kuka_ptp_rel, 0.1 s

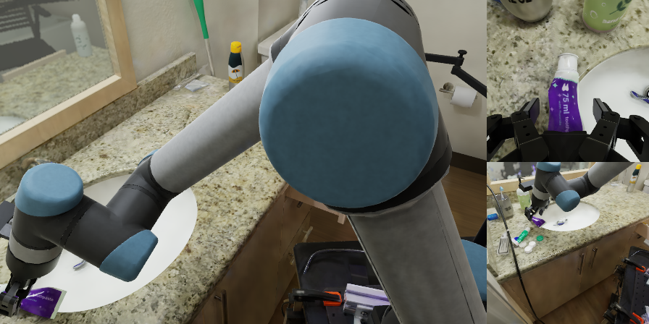R joints -200 -60 105 -162 -85 -8, 85 701 40, 8 46 -89, 98 -18 -1, 66. Camera -321 338 631, 78 -4 -62, -5 -100 0

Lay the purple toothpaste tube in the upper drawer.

PTP_REL {A1 0.02, A2 0.57, A3 -0.18, A4 -0.43, A5 -0.04, A6 -0.01}
GRIP(62.1)
